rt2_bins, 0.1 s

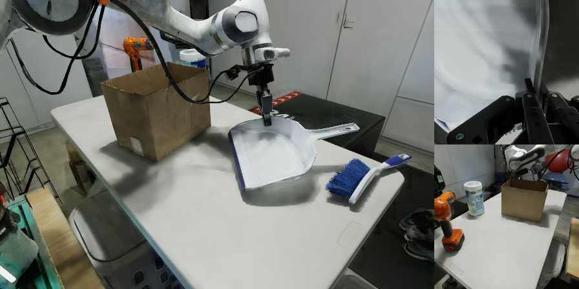R 703 -200 88, -13 -36 -93, 64 68 -35, 8. Camera 144 -595 438, 56 63 -54, 73 -68 -3

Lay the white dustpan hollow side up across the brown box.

0 129 128 128 128 127 128 255
